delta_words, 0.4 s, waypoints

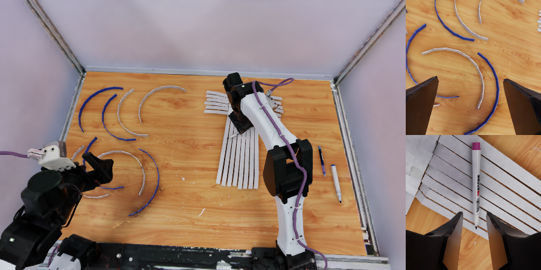R 141 791 387, 31 94 15, 46 -1 -89, 31. L -309 644 199, 0 46 89, 95 -28 15, 87. Camera 855, 0 91 41, 100 0 0

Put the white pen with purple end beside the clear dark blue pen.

R right 10 down 24 away 2 tipaway 0 open 1 L right 0
